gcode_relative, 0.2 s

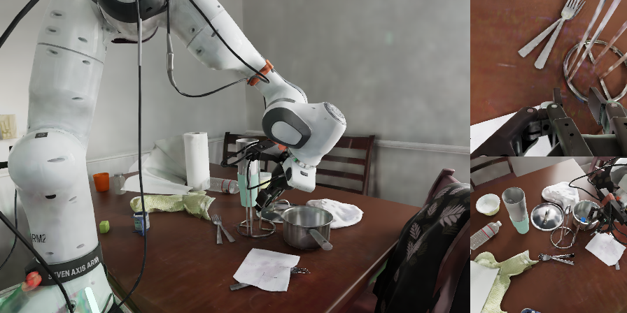R 472 -121 132, -1 63 -78, 100 8 5, 34. Camera -122 -620 443, 69 70 -21, 71 -71 -4

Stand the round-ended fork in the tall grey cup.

G91 G1 X-16.4 Y13.9 Z-20.1 A5.4 B0.8 C-5.4 S33.7
